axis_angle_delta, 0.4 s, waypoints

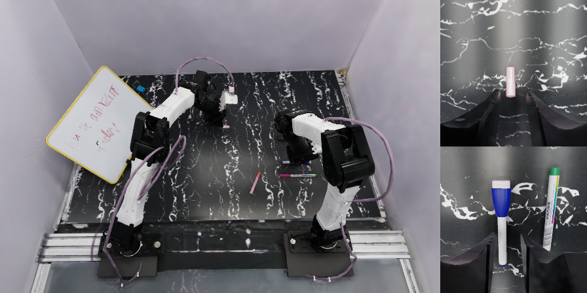R 295 -277 37, -1 -51 -86, -100 -2 2, 29. L 468 6 52, 0 -72 -69, -100 0 0, 30. Camera -192 24 970, 51 -1 -86, -1 -100 0

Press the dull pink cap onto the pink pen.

right position: -4.4 8.6 4.5; rotation: -0.19 -0.18 0.97 32.4; gripper: 3.4
left gripper: 3.1
